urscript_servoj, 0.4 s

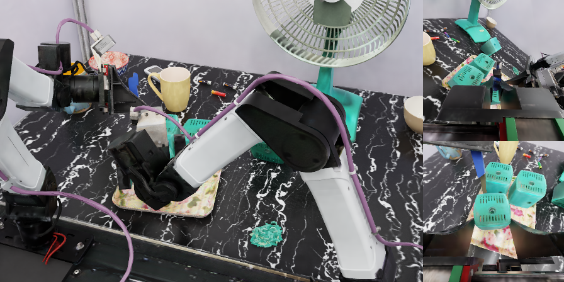R joints 81 117 66 17 51 27, 198 152 71, 85 39 -35, 42 -91 2, 86. L joints 12 71 26 25 73 -7, 278 202 169, 47 -88 -10, -77 -47 43, 11. Camera -475 -183 714, 76 23 -61, 30 -95 0
servoj([1.4145, 2.0476, 1.1510, 0.2990, 0.8933, 0.4634]) # right
rq_move(1) # right
servoj([0.2124, 1.2397, 0.4465, 0.4361, 1.2761, -0.1136]) # left
rq_move(223) # left

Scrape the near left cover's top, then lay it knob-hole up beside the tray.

servoj([1.4145, 2.0477, 1.1518, 0.3007, 0.8946, 0.4639]) # right
rq_move(120) # right
rq_move(255) # left
